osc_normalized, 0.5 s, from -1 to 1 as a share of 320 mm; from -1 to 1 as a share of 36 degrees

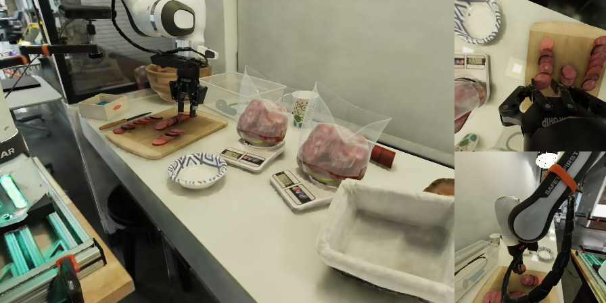R 508 88 88, -19 -3 -98, -21 98 1, 48. Camera 1 -667 416, 59 66 -47, 73 -68 -3

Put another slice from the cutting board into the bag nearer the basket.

[0.007, -0.039, 0.023, -0.003, 0.006, 0.003, 0.83]
